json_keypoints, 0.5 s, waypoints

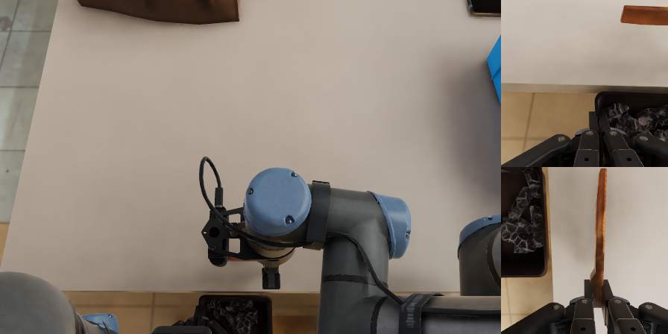R 180 -29 49, 0 0 -100, 100 0 0, 9. L 93 93 -7, 70 -4 -71, 0 -100 6, 3. Camera 1 -1 854, 40 1 -92, 0 -100 0
{"right": {"points": [180.1, -29.3, 169.4, 165.1, -29.4, 49.5, 194.6, -29.3, 49.4]}, "left": {"points": [8.1, 98.0, 77.8, 92.7, 81.4, -6.4, 92.7, 104.5, -7.8]}}

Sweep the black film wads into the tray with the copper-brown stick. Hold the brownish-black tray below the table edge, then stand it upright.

{"right": {"points": [296.6, -65.8, 166.4, 286.2, -65.9, 46.5, 306.3, -65.9, 46.4]}, "left": {"points": [43.2, 82.1, 151.5, 127.9, 66.7, 67.3, 127.9, 86.8, 66.0]}}
